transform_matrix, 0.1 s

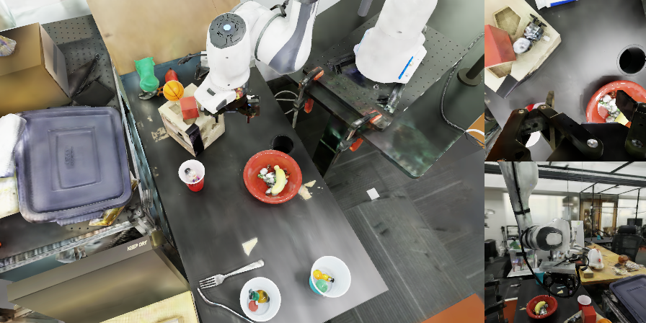R 432 -161 190, -7 -8 -99, -73 68 0, 82. Camera 766 242 945, -31 -34 -89, -74 68 0
matrix: -0.676 -0.734 -0.069 0.432 -0.729 0.679 -0.082 -0.161 0.107 -0.005 -0.994 0.190; gripper: 0.082

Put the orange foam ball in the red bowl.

matrix: -0.661 -0.748 -0.067 0.446 -0.746 0.664 -0.058 -0.194 0.088 0.011 -0.996 0.204
